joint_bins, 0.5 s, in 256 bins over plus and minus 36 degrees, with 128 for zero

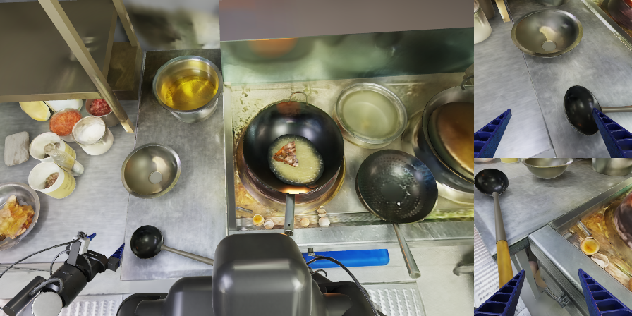R joints 38 -61 32 -137 48 -1 -31, 171 -106 88, 59 69 -42, 77 -64 3, 69. L joints 53 42 44 -124 109 49 145, 235 424 176, 75 -29 -59, -35 -94 2, 103. Camera 48 11 1186, 42 -1 -91, -4 -100 0

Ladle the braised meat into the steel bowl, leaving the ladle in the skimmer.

101 127 159 130 130 140 125 168 128 128 128 128 128 128 128 255
